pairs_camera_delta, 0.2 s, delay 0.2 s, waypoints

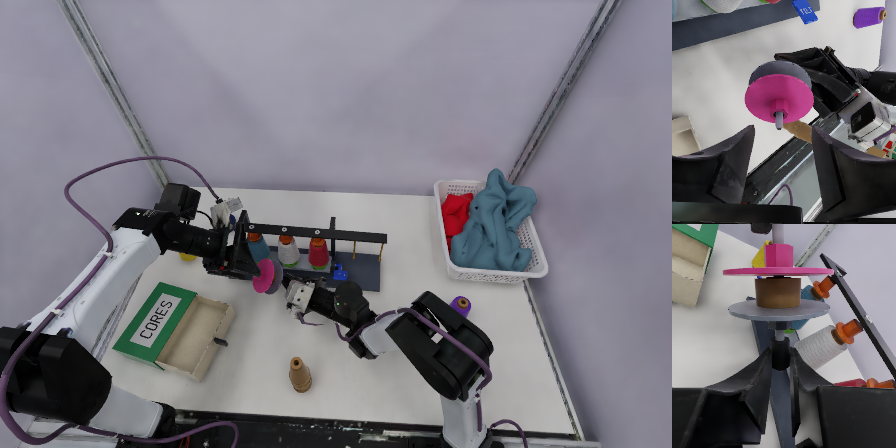R -118 140 819, -89 -36 28, 38 -93 1, 18. L -195 103 739, 68 28 68, 73 -17 -67, 60. Camera 849, 0 -63 -77

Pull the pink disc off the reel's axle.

R: position x=-1 y=+0 z=-1 rotation rx=-0.1 ry=+0.8 rz=+0.0 grip=-18 | L: position x=+16 y=+8 z=+22 rotation rx=+0.3 ry=-0.8 rz=-0.7 grip=+1
